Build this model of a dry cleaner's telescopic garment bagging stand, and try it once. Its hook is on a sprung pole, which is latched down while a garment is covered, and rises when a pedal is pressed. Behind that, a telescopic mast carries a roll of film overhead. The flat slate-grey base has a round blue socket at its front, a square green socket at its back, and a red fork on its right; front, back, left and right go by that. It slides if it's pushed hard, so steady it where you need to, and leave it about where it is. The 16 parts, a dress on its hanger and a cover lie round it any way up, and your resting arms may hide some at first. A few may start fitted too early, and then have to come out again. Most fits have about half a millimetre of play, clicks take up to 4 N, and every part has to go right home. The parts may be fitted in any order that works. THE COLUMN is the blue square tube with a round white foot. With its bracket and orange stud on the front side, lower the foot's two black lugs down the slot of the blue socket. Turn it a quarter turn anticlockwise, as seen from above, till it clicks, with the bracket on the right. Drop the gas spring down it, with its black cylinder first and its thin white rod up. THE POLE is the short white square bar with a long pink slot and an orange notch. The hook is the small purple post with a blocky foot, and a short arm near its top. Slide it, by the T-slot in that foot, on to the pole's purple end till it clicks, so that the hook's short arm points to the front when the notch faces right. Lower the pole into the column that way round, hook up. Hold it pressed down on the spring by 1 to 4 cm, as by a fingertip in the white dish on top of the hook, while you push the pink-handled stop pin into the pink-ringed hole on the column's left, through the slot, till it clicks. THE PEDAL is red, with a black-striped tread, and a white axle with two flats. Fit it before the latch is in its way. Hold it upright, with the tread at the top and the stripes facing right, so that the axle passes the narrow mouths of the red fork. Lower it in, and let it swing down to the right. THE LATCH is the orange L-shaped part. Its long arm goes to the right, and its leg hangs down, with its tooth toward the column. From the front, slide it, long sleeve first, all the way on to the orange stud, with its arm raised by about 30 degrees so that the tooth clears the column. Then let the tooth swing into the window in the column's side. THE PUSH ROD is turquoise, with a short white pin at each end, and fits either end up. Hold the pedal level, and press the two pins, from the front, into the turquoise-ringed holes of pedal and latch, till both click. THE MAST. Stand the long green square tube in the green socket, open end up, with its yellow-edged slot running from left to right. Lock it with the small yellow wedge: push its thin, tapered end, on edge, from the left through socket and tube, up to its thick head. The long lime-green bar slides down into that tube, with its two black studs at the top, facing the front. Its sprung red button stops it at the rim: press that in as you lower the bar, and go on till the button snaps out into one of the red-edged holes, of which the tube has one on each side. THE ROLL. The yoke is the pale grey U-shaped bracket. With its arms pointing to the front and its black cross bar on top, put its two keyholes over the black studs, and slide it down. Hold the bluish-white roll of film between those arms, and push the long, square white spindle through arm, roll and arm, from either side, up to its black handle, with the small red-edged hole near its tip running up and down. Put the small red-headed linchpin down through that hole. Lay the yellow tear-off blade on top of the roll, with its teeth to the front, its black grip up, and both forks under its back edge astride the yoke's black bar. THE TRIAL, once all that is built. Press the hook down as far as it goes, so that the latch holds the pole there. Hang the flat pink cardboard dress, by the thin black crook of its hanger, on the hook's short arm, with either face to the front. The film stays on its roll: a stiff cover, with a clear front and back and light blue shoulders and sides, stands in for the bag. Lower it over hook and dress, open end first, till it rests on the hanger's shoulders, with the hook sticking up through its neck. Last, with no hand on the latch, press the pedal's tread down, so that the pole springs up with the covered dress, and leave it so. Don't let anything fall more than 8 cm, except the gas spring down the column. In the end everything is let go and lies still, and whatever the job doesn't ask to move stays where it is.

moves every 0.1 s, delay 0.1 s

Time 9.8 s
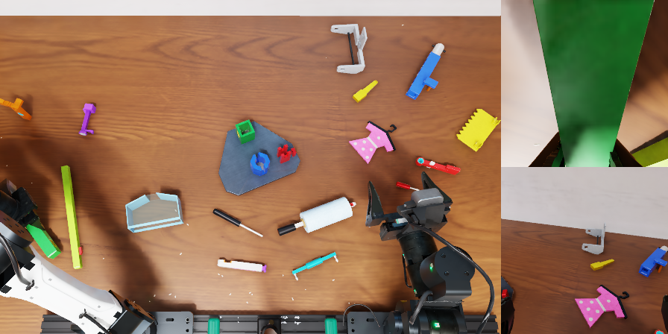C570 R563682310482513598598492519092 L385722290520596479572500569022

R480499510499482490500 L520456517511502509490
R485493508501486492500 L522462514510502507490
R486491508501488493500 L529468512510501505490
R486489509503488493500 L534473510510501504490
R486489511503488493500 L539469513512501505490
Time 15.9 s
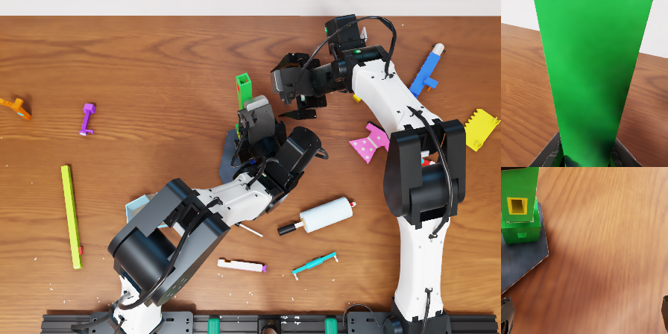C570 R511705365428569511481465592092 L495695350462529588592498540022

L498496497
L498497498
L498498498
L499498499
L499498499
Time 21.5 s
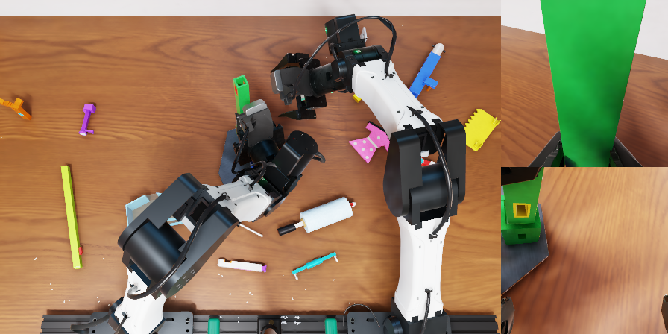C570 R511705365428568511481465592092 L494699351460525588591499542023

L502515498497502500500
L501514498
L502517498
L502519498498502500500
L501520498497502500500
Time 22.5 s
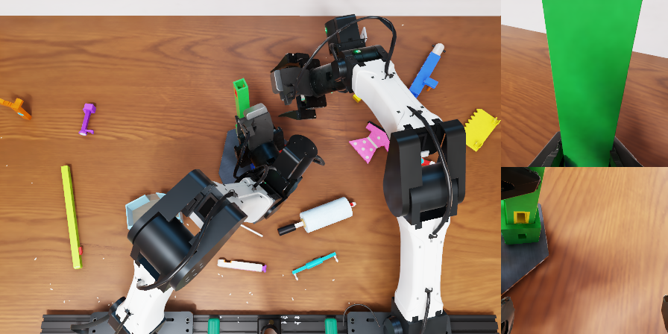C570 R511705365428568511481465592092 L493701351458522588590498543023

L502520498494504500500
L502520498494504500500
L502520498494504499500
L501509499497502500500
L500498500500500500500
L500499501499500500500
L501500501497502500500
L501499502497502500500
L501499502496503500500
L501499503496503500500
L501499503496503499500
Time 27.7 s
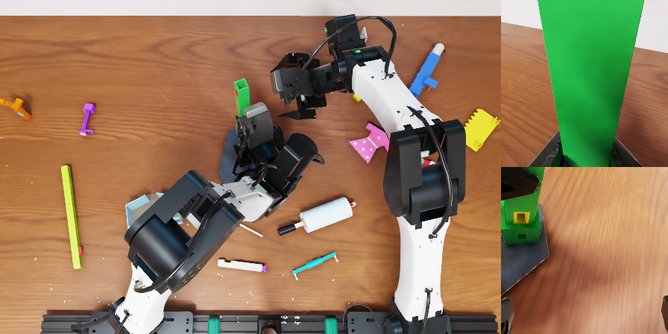C570 R511705365428568511481465592092 L494702351459525588591500542023

L500506499
L500506499
L500506499
L500506499
L500506499
L500506499
L499503499
L500499499
L498499500
L497499500
L497499500499501500500
L497499500
L497499500
L497499500
L497499500
L497499500
L497499500
L497499500
L497499500
L497499500
L499500500500500500500
L500500500
L500502500
L500504500
L500505500
L500505500
L500505499
L500505499
L500505499
L500505500
L500505499
L500505499
L500505499
L499505499
L499502499
L499499499
hold
hold
L499499499499501500500
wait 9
L500500499
L500501499501500500500
L501503499
L503505497
L503505497
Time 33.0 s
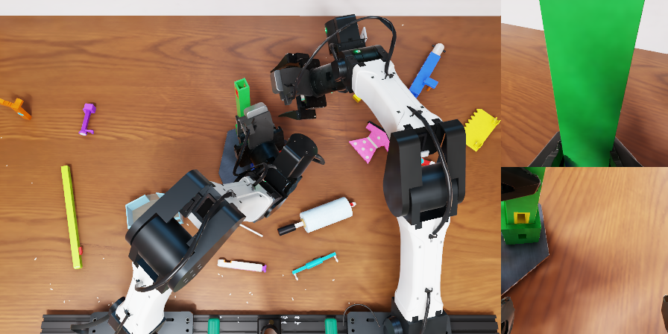C570 R511705365428568511481465592092 L494702351459524588591500542023

L502506497
L502506498
L502506497
L502506497
L502506497
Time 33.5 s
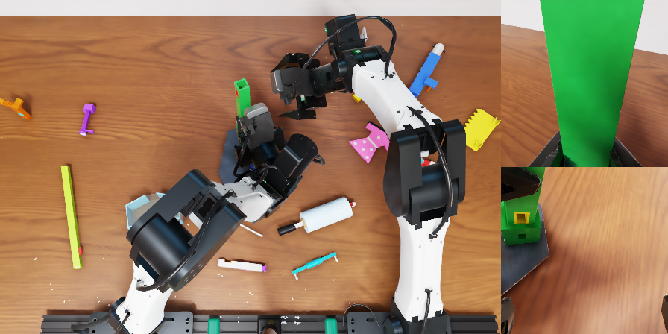C570 R511705365428568511481465592092 L494702351459524588591500543023

L502506497
L502506497
L502506497
L502506497
L499503499
L496499501500499500500
L496499501499500500500
L497499502498501500500
L497499502
L497499502498502499500
L497499502
L497499502
L497499502
L497499502
L497499502
L497499502
L497499502
L497499502
L498500500499500500500
L499500499501499500500
L501502498
L502504497
L502505497
L502506497
L501505497
L501505497
L501505497
L501505497
L501505497
L500505498
L500505498
L500505498
L499502500
L497499502
L498499502
L499499502499501500500
L499499502498501499500
L499499502497502499500
L499498503498502499500
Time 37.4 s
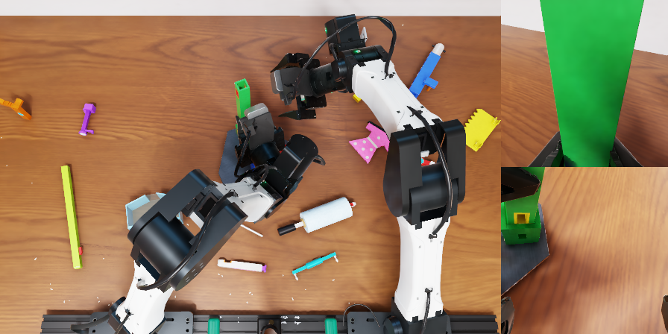C570 R511705365428568511481465592092 L494702351458523588590500543023

L499498503498502498500
L499498503498502499500
L499498503498502499500
L499498503498502499500
L499498503498502498500
L499498503498502498500
L499498503
L499498503
L499498503
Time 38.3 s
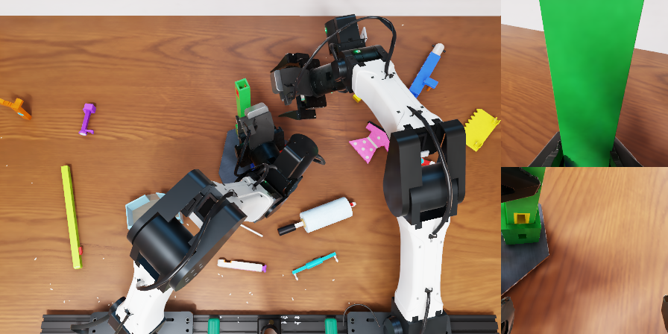C570 R511705365428568511481465592092 L494702351459524588590500543023

L499499501500501499500
L500500500501499500500
L501503498
L502504498500500500500
L502505498
L502506498
L501506498
L501506498
L501506498
L501506498
L501506498
L501506498
L502506498
L502506498
L499502500
L496499502500499500500
L497499501
L498499502499501499500
L497499502
L497499502498502499500
L497499502497502499500
L497499502497502499500
L498498503498502498500
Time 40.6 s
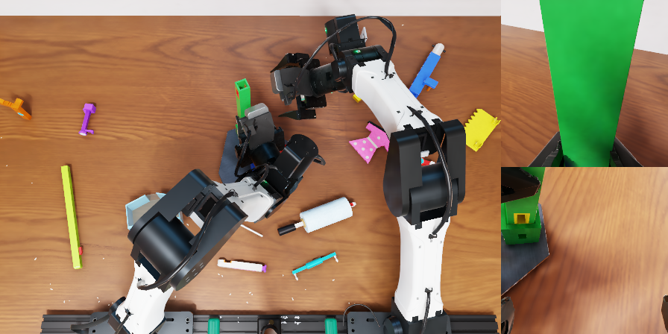C570 R511705365428568511481465592092 L494702351458524588590500543023

L498498503
L498498503
L498498503
L498498503
L498498503
L498498503
L498498503
L499499501500501499500
L500500499501499500500
L501503498
L502504497500500500500
L502505497
L501506498
L500506498
L501506498
L501506498
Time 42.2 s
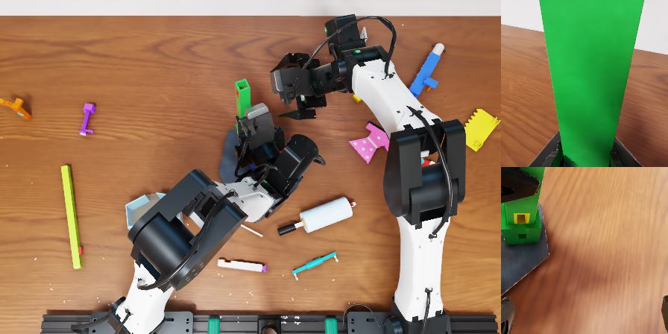C570 R511705365428568511481465592092 L494702351458523588590500543023

L501506498
L501506498
L501506498
L501506498
L501506498
L499502500
L497499501500499500500
L497499501499500500500
L497499502
L497499502498501499500
L497499502498502499500
L497498503498502499500
L497499502498502499500
L497499502498502499500
L497499502498502499500
L497499502498502499500
L497499502498502499500
L497499502498502499500
L497499502498502499500
L497499502498502499500
L497499502498502499500
L498500501499501499500
L499500500501499500500
L501502499
L502504498
L502504498
L502505498
L501505498
L501505498
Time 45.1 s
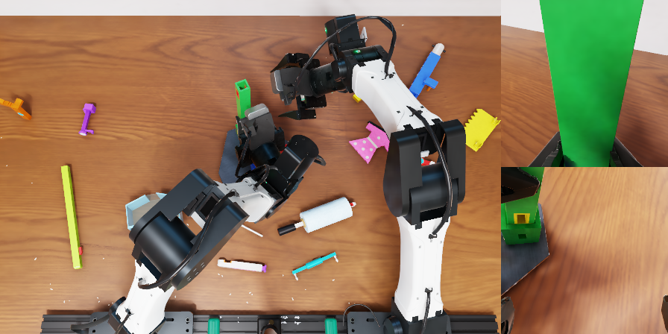C570 R511705365428568511481465592092 L494702351458523588590500543023

L501505498
L500505499
L500505499
L501505498
L501505498
L501505498
L500502499500500500514
L500500500500500500512
L500495500501499500506
L499490499503499499500
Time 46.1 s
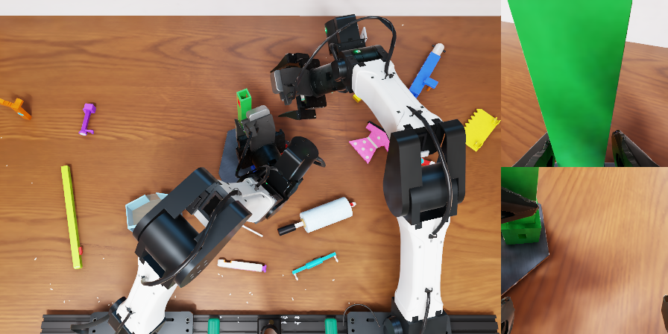C570 R511705365428568511481465592092 L494705351459525588591501542035

L499490499503498499500
L498490499503498499500
L498490499503498500500
L498490499503498500500
L498491499503498500500
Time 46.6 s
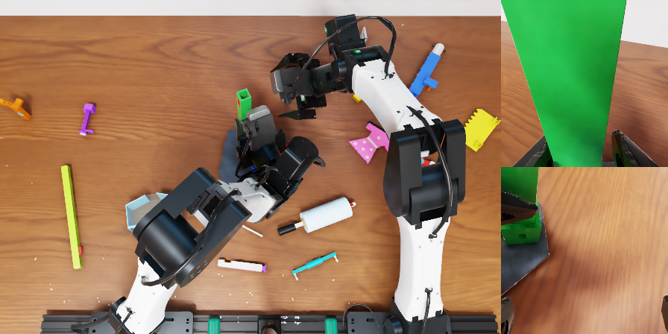C570 R511705365428568511481465592092 L495705351460525588591501541035

L498491498502498500500
L498492499
L498493499
L499493499
L500494500
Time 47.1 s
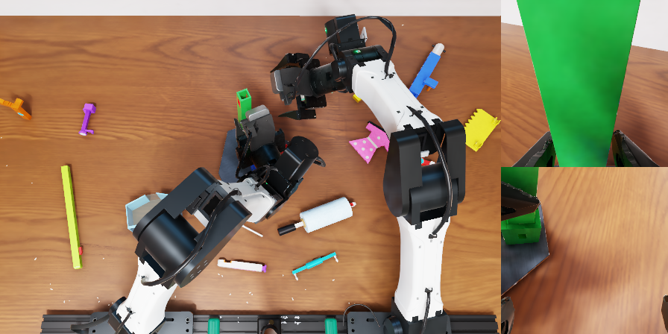C570 R511705365428568511481465592092 L494704351458523588590501543035

L500495500
L500497500
hold
hold
hold
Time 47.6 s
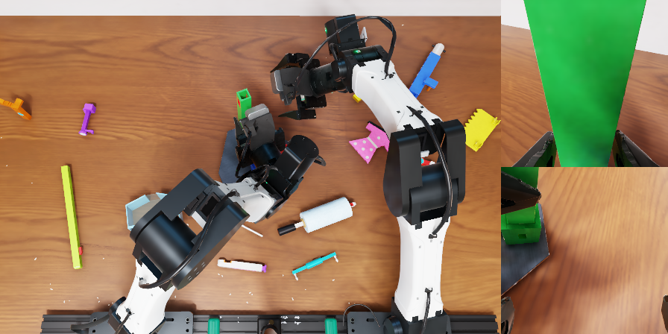C570 R511705365428568511481465592092 L494702351458523588590500543035

hold
R504501501499503500460 L501500498
R508501503498506500460 L503499496
R512502503496513501467 L505497490
R514501503493518501486 L509495484
R520496503491524501493 L512493479502500498500
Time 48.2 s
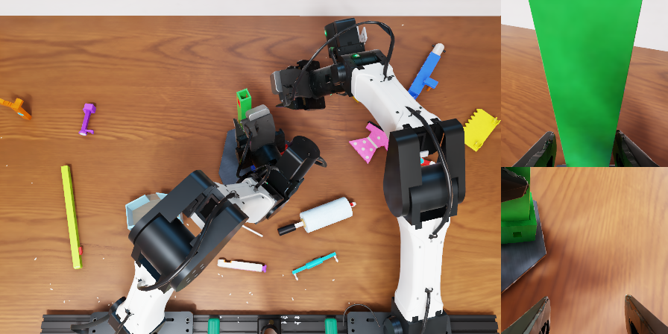C570 R512708365428568513485467593042 L494702349458524587590503543035

R523487507492527502500 L511493477503499497500
R526485508492529502500 L508495480503499497500
R527487508491530502500 L506495484503498497500
R527491508490531502500 L502497491503498497500
R527492508490531502500 L501498496503498497500
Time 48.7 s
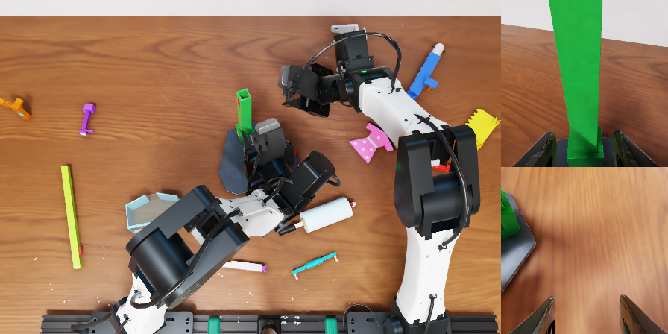C570 R517709366433569527513476596039 L498700342458524588591503542035

R527492508490531502500 L501498498503499497500
R528491508491531502500 L502498499502499498500
R528490509491531503500 L502499499
R529490509492532503500 L502498499
R529490509492532502500 L502499499
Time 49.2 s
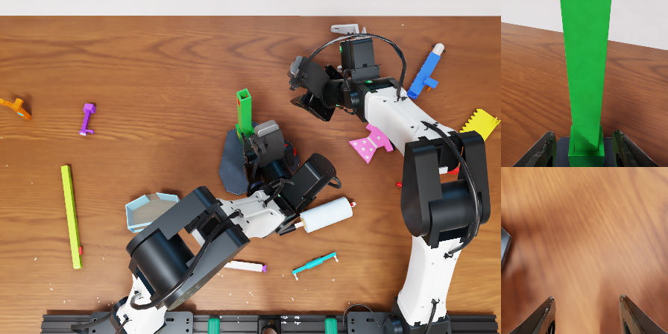C570 R524710368443572538544488589039 L498700341458523588590501543035

R530490509492532502500 L502499500
R530490510493532502500
R530490509494532502500
R531490509494532502500
R531489509494532502500
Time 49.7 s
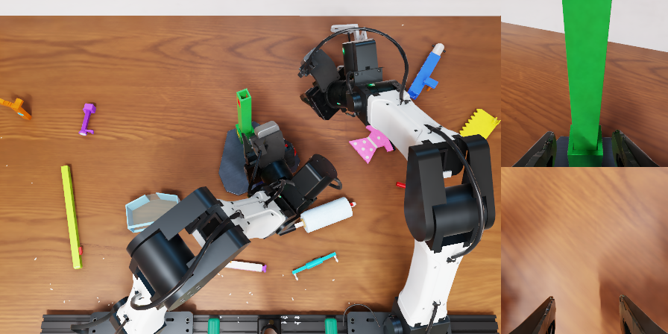C570 R531711370456577546572499570039 L498700341458523588590500544035

R531488509494532502500
R531487509495532502500
R531484512496532502500
R531482514497532501500
R531480516498532501500
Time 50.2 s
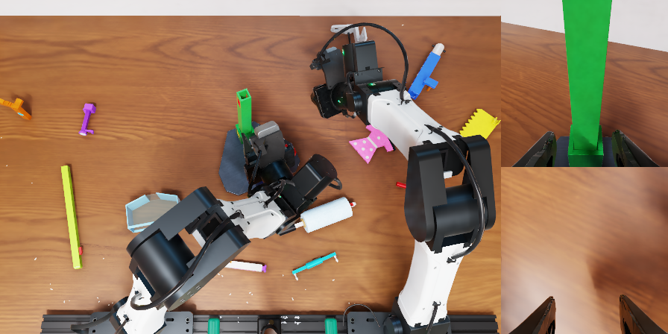C570 R538714370473584547592507539039 L498700341457523588590500544035

R530482516498532501500
R531487515497532501500
R531491514496533501500
R532496513495533501500
R532500512494533501500
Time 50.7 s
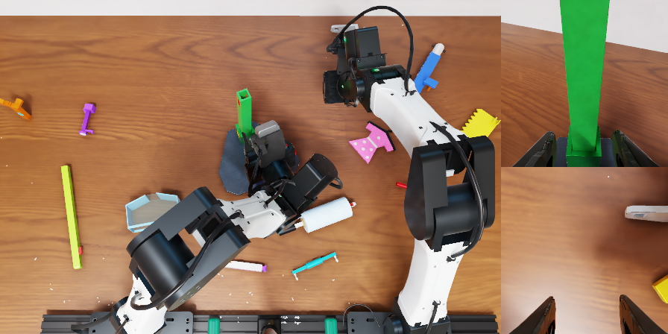C570 R544710373487587547599510509039 L499699341458523588590500544035

R532500512495532500500
R532498512496532500500
R531498512496532500500
R531498512496532500500
R531498512496532500500
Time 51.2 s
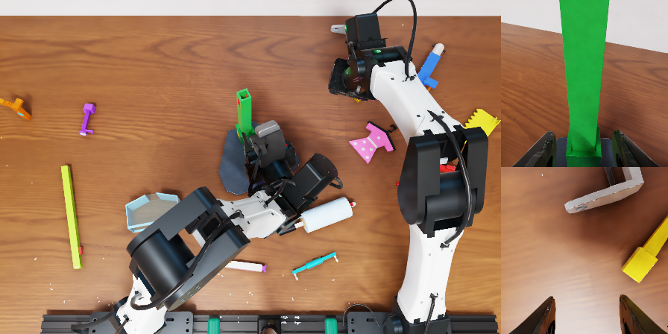C570 R552711374500593537596510475039 L499699341458523588590500544035

R531499511496532499500
R531498511497531499500
R529499510498529499500
R525498509499524498500
R523498509500521498500
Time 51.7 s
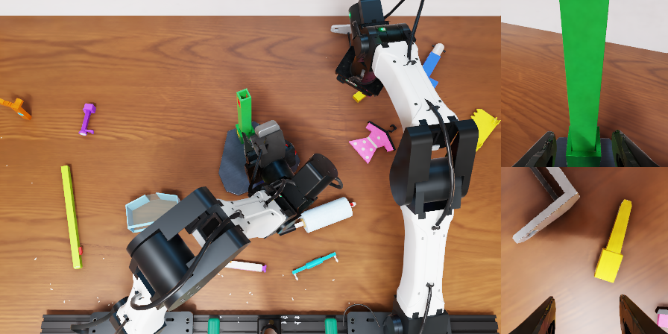C570 R559712376510596525583506444039 L499699341458523588590500544035

R522498508500519498500
R522499507499519498500
R521500507500516497500
R520500507500514497500
R519500505500513497500
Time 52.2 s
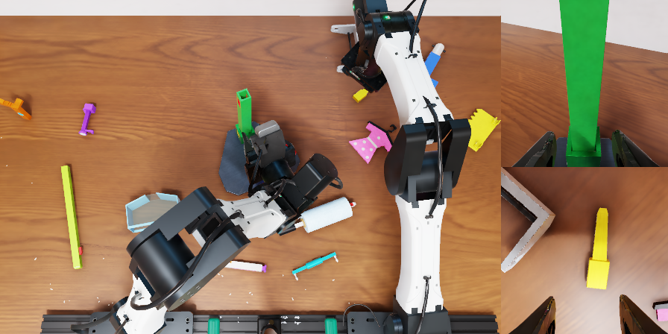C570 R562711377513597519571504430039 L499699341458523588590500544035

R517500505501511497500
R516500505501508496500
R515500503501506496500
R514500503502505496500
R514500503501504496500
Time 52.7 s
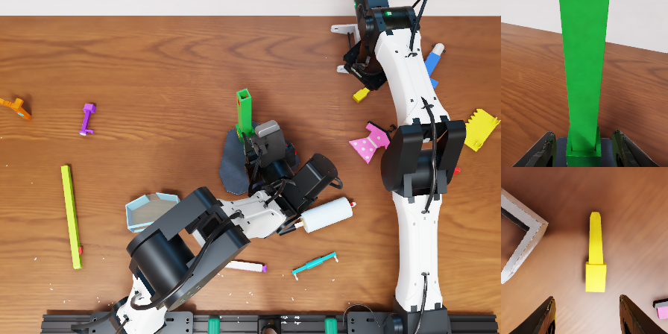C570 R563711378514598517566504425039 L499699341458523588590500544035

R514500501501504496500
R512500501501504496500
R509500501500503497500
R504501500
hold
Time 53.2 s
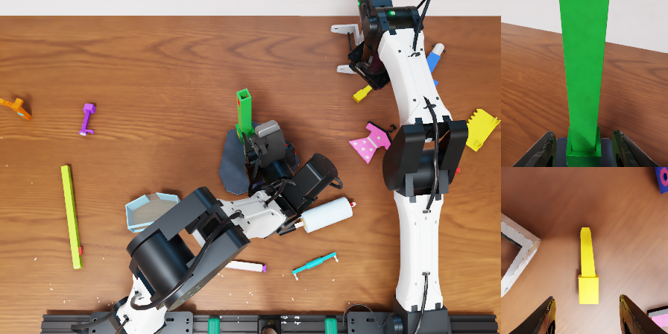C570 R566711379518597517564502423039 L499699341458523588590500544035

hold
hold
hold
hold
R500503500
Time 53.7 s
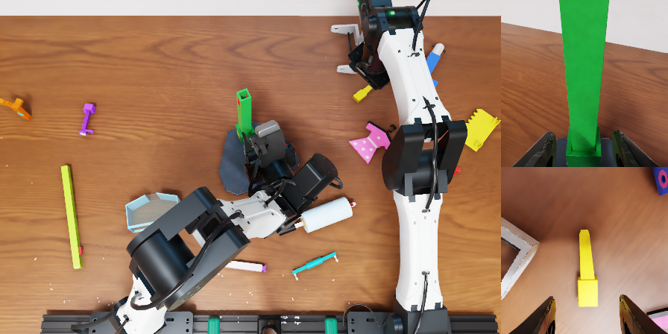C570 R567711379518597517563502423039 L499699341458523588590500544035

R501507501
R503514502
R504521503500498500500
R505527501
R505526497496498500500
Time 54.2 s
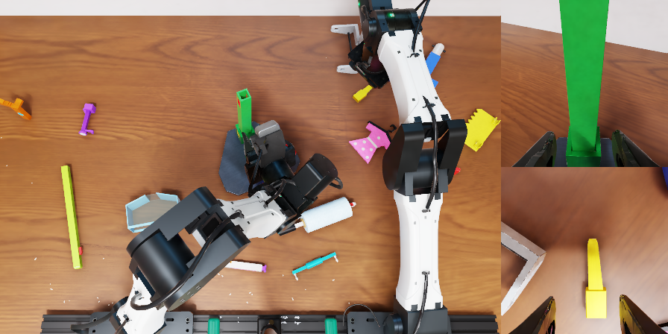C570 R567714381518596520563504422039 L499699341458523588590500544035

R503518498497498500500
R502517498498497500500
R502516498498497500500
R502516496497497500500
R501512497498497500500
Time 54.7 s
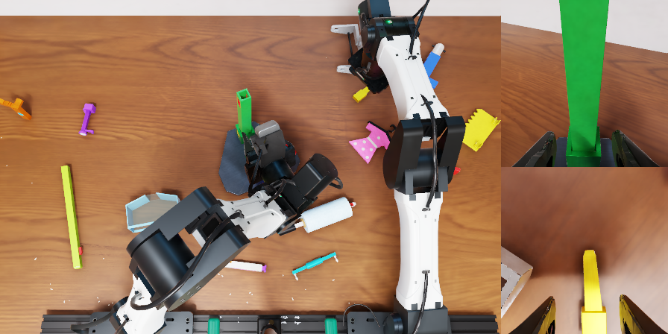C570 R569720382518596519563504422039 L499699341458523588590500544035

R501514497497497500500
R501516496497498500500
R501515497497498500500
R501512497498498500500
R501510498498498500500
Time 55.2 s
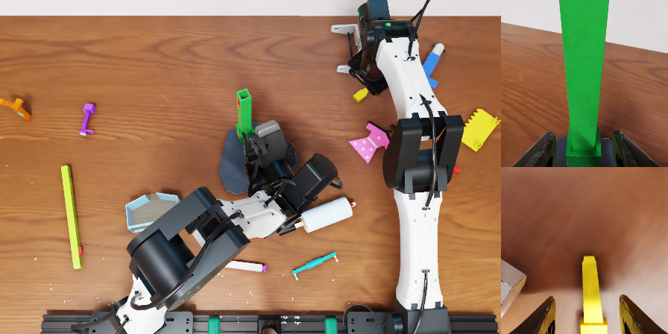C570 R569723382519596519563503422039 L499699341458523588590500544035

R501508497498498500500
R501508497498498500500
R501506497
R500506497
R500506497498497500500
R500506497498497500500
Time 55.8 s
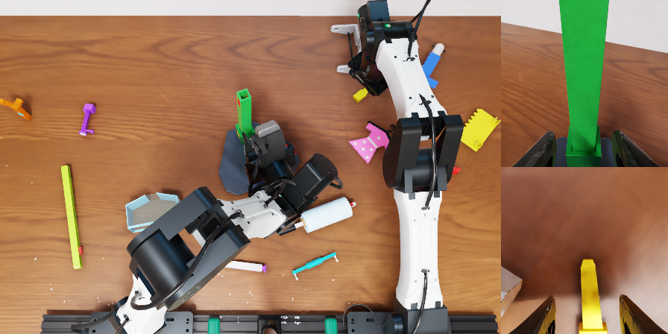C570 R569724382519596518563503422039 L499699341458523588590500544035

R500505497
R500504498
R499503499
R499502499
R499502499
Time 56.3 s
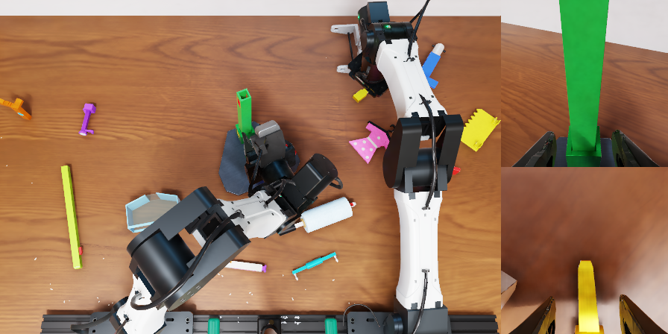C570 R570724382519597518565501424039 L499699341458523588590500544035

R499502499
hold
hold
hold
hold
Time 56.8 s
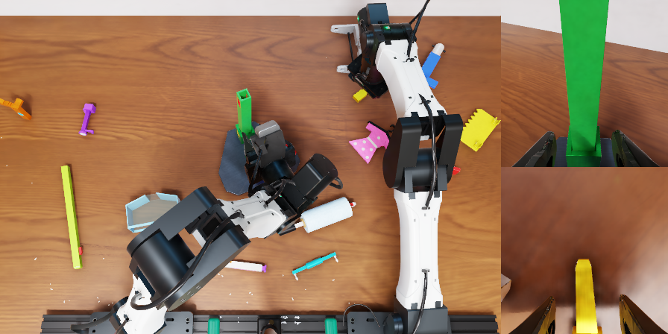C570 R569725381518597517565501424039 L499699341458523588590500544035

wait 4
R500499500501501500462
R500499500501501500462
R500497500500500500487
R500497499500500500490
R500497499500500500490
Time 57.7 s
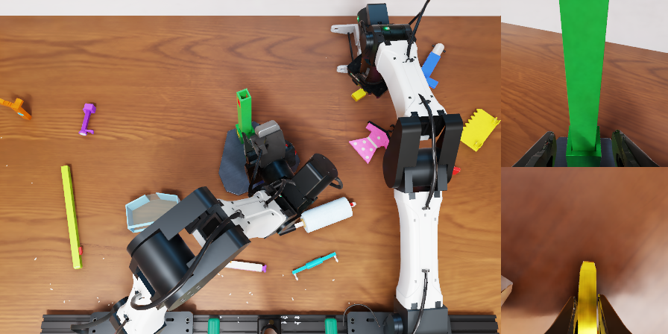C570 R569726382518597518565502424012 L499699341458523588590500544035

R500497499500500500490
R500497499
R500497499
R500497499
R500497500
R500497500
R500497501
R500497501
R500497501
R500497501
R500498501
R500498501
R500498501
R500498501
R500498501
R500498501
R500498501
R500498501
R500498501
R500498501
R500498501
R500498501
R500498501
R500498501
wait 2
R500496500 L500499498500502501500
R500494500 L500498497500503503500
R500486500 L498496492499507508500
R500479501 L495497487497510514500
R499475505 L493494484496513519500
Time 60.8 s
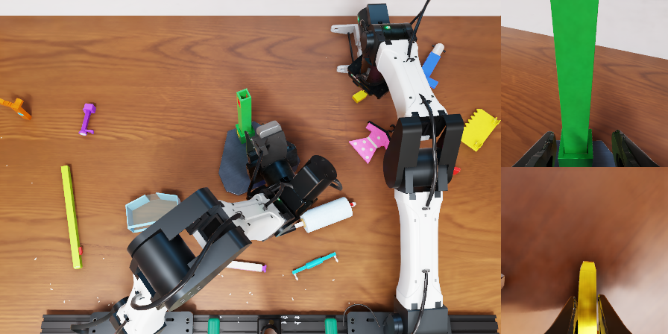C570 R570725379518597515565499424012 L500699341461520590592499540035

R499475509504500500490 L494487483496515521500
R499484507503500500490 L495484482495517523500
R499493506 L496485482495518525500
R499502503 L497485482496519525500
R500503502 L498486482496520525500
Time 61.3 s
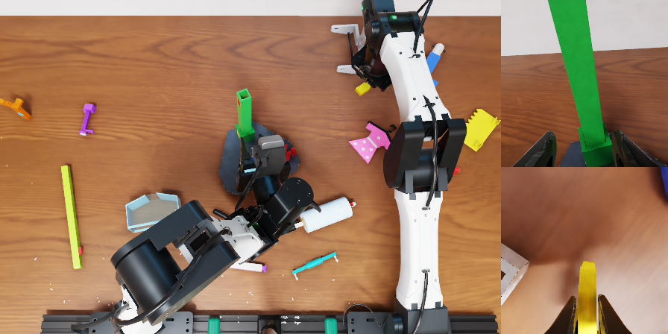C570 R569717381518597517565501424012 L498695335474515595596519523035

R500503502 L499487482496520525500
R500503502 L500485482497521524500
R500503502 L499485482498521523500
R500503502 L498485483499520522500
R500503502 L499486483499520521500
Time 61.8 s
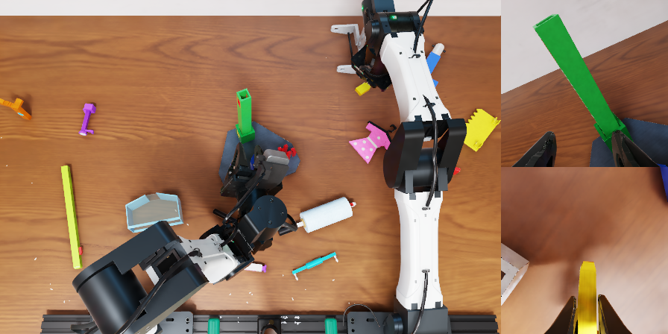C570 R569717381518597517565501424012 L497691328493515599589546500035

R500503502 L499486482499521521500
R497503501 L499487481499521521500
R494503499499499501490 L498488481499521520500
R486500487497500503490 L498489482499521520500
R478497477495501506490 L498489482499521519500
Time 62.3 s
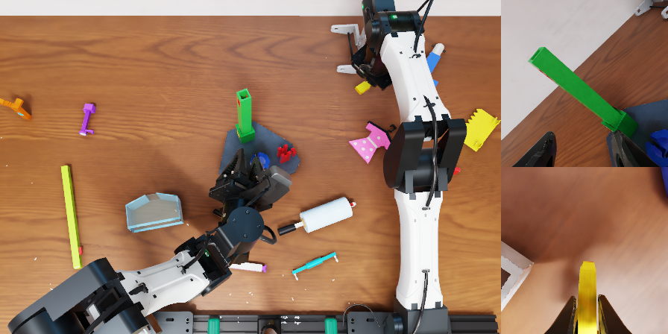C570 R569717381518597517565502424012 L497685321513519597571567478035

R471492466493502508490 L499490484500519517500
R466482466495503509490 L499492485501517514500
R461477465496503510490 L498496486500515514500
R469482474497503508490 L497499489500511510500
R471486471495503508490 L498497490501511509500
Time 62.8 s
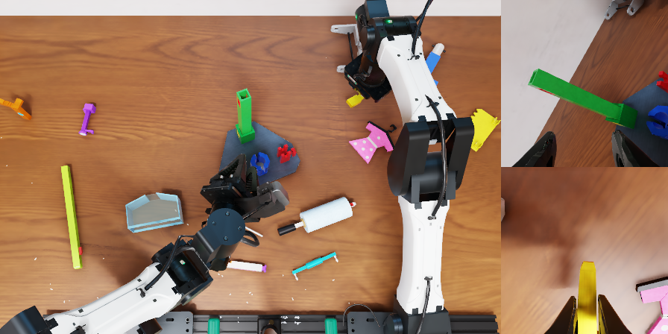C570 R562714370510599509563501422012 L497681316528526593549579463035

R471489465493504509490 L497497489500511509500
R466488459492504510490 L497494488500512510500
R470487468495503508490 L499492491501510507500
R469486468495503508490 L501488492502511506500
R470487464493504509490 L500486492502511507500
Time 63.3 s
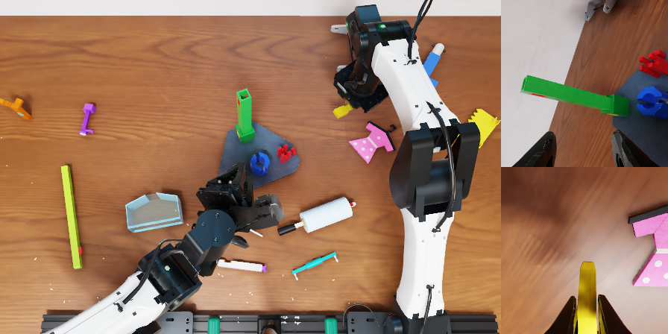C570 R552709359501600503560502420012 L496683311535534587530584455035

R467486459492504510490 L501480492503512507500
R472488467494503508490 L503478495504510504500
R471487467494503508490 L503479495503510504500
R470488463492504508490 L502482493502511506500
R467487457491504509490 L501480491503512507500
